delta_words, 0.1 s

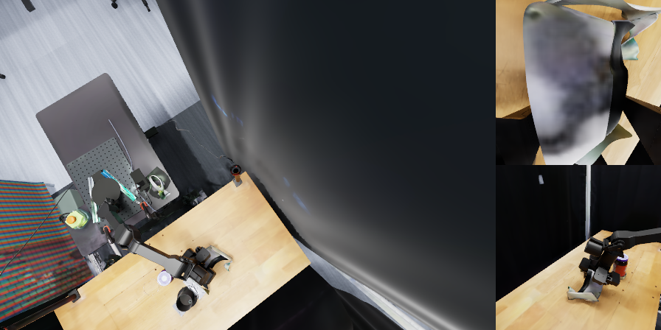R -215 1211 -290, 27 94 -22, 76 -35 -55, 76. Camera 1264, 0 98 18, 100 0 0

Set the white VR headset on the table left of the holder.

R down 3 near 1 tipaway 0 close 35
